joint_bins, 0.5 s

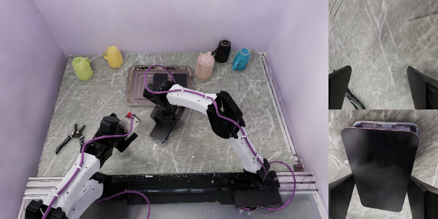R joints 50 133 109 -66 9 81, 285 39 30, 13 -9 -99, -53 -85 0, 76. L joints -22 46 23 -22 -6 31, 231 249 82, 69 -17 -70, -60 -67 -43, 85. Camera -187 61 965, 51 -2 -86, -7 -100 -2

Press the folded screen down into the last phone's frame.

128 128 128 128 128 128 106 128 128 128 128 128 128 255
